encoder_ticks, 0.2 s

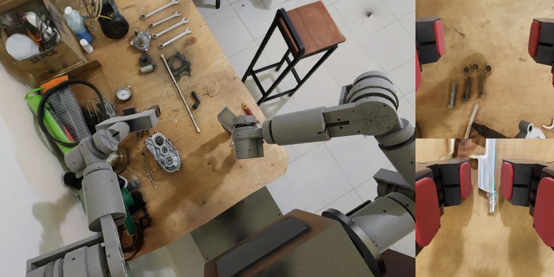R joints 17 104 129 72 126 -55 -41, 401 -178 21, 4 -13 -99, -96 -28 0, 47. L joints -41 109 96 -67 -32 -41 -157, 679 139 85, 41 -16 -90, -34 -94 1, 106. Camera 292 40 1056, 15 -9 -98, -49 -87 1
2243,3232,3520,2864,3479,1427,1581,47,1580,3285,3145,1289,1686,1583,264,106

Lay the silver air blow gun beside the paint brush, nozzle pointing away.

2254,3218,3553,2873,3457,1400,1593,50,1582,3284,3144,1285,1686,1585,266,106
